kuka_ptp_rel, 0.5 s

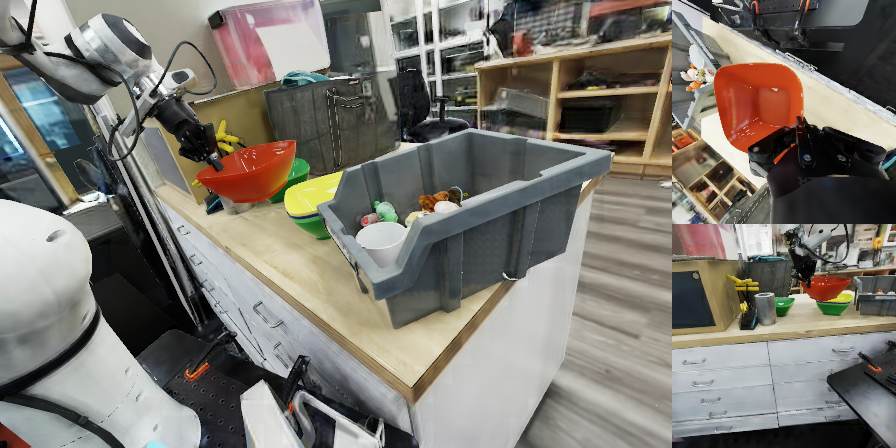R joints 9 -2 26 -123 -22 111 36, 445 210 200, 7 -40 -92, -10 91 -40, 3. Camera -20 -419 357, 72 52 -46, 47 -85 -22

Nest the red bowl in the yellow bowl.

PTP_REL {A1 -3.04, A2 -9.86, A3 -12.26, A4 -13.68, A5 -2.16, A6 16.91, A7 -32.28}
GRIP(0.1)
